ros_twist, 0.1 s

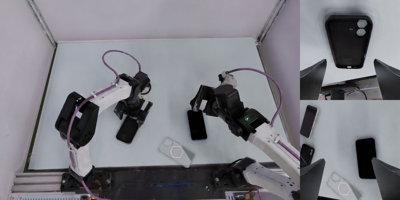R 259 -168 182, 76 21 -61, -2 -93 -35, 88. L 251 130 53, 1 -1 -100, -41 -91 0, 88. Camera -158 31 972, 48 1 -87, -1 -100 -2

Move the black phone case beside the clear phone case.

right_twist: {linear: {x: 0.000, y: 0.000, z: 0.000}, angular: {x: 0.00, y: 0.00, z: 0.00}}
right_gripper: {position: 0.088}
left_twist: {linear: {x: -0.014, y: 0.008, z: -0.048}, angular: {x: 0.06, y: 0.03, z: -0.04}}
left_gripper: {position: 0.088}
